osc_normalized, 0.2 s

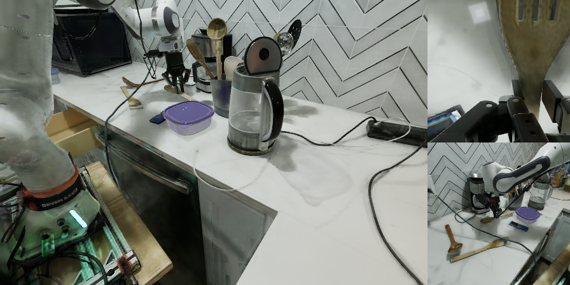R 221 -551 45, -15 5 -99, -9 -100 -3, 25. Camera -599 -59 403, 63 -53 -57, -66 -75 -2

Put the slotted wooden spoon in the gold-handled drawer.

[0.000, -0.002, 0.035, 0.000, 0.000, 0.000, 1.00]
